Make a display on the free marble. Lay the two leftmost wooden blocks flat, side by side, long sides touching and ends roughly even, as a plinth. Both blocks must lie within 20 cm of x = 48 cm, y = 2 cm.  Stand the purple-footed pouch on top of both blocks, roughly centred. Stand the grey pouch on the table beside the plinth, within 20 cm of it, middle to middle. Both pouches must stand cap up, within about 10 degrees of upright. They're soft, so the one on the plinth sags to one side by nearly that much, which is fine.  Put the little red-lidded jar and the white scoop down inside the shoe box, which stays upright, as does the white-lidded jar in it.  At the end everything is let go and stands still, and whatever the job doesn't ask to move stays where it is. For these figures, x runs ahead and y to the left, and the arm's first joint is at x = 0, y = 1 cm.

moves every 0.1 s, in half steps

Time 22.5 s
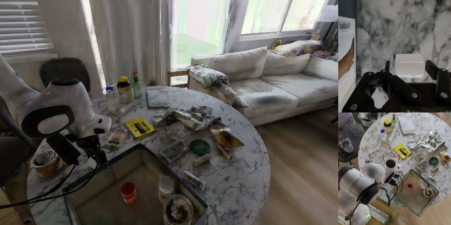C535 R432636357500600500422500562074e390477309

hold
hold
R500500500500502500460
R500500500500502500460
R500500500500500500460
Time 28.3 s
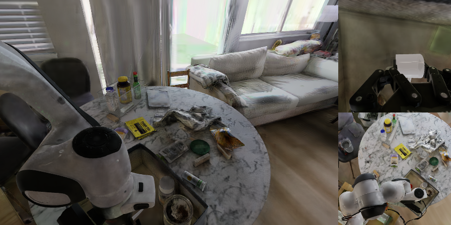C535 R472635300498600500422498563049e402480295

R510498497
R510498497
R508498497
R504498498
hold
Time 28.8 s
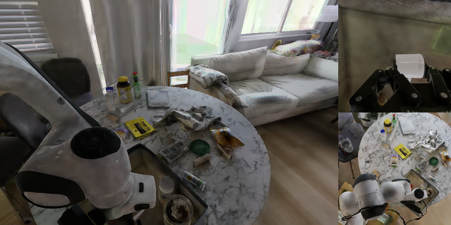C535 R473635300499600500422500562049e402480295

hold
hold
hold
R498500500500500500525
R498500500500500500525
R498500500500500500525
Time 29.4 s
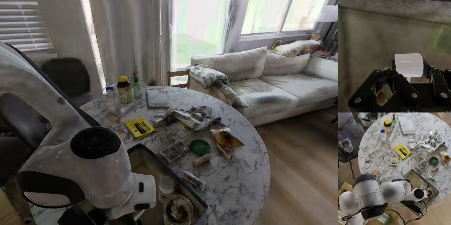C535 R473635300499600500422500562059e402480295

R498500500500500500519
R498500500500500500511
hold
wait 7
R500460500
R500420500
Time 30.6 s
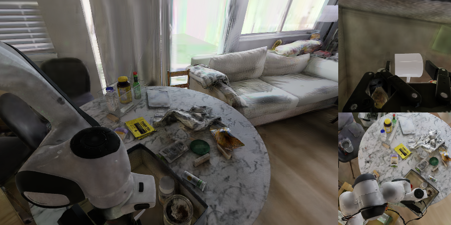C535 R474634300500600500422500562074e401479294

R490384525502500498515
R474360547502500498515
R456374569504502498513
R443398578
R437424578504502500500
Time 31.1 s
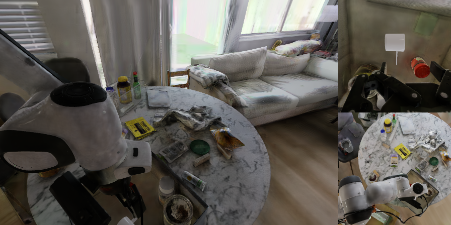C535 R472616310504600504421501561089e386472291

R447450557
R451456557502502500500
R454454561
R453450571502504500500
R460454560
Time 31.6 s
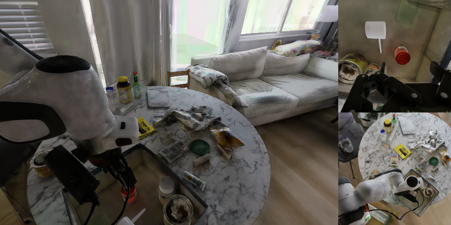C535 R467610321506600506421501561089e378470290

R456456563502504500500
R454458565504504500500
R451458575504504500500
R456464563
R454472569504504500500
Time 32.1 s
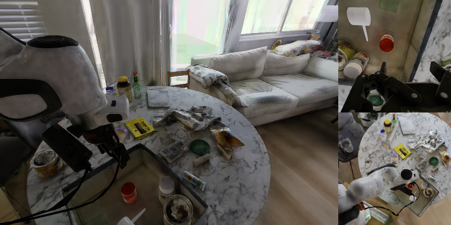C535 R461603336509599510420501560089e371469290

R453482573504504500500
R450486583506504499500
R460490568506504499500
R463498570506504497500
R465506572506506495500
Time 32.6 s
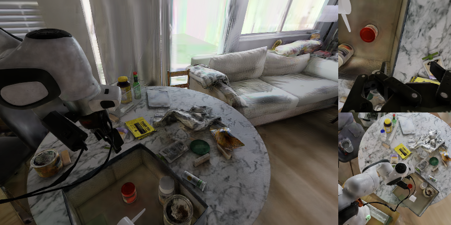C535 R454602349510599513420500560089e369468291

R462514584506506495500
R467516572506506497500
R467520576506504499500
R469524577506504497500
R466526588506504497500
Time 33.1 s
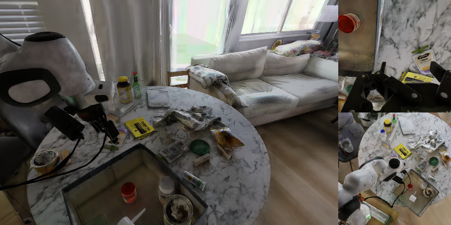C535 R448605362513598516420501560089e370469294

R471522575504504500500
R471524579504504500500
R476524583504504498500
R473526593506504495500
R478524581
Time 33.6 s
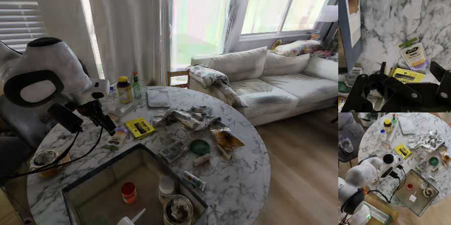C535 R442609375516597520420500560089e374470300

R476526583504504498500
R476526587504502498500
R473528595506502497500
R478526581
R476528581504504498500
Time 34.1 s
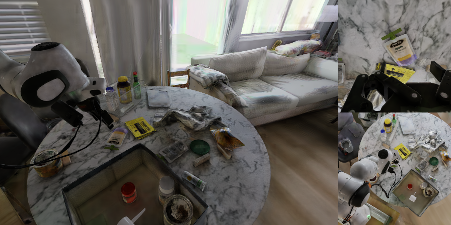C535 R436612389517596523420500560089e379473306

R480530582504504498500
R477532591504504496500
R483528576
R482530580504504496500
R484532582504504496500
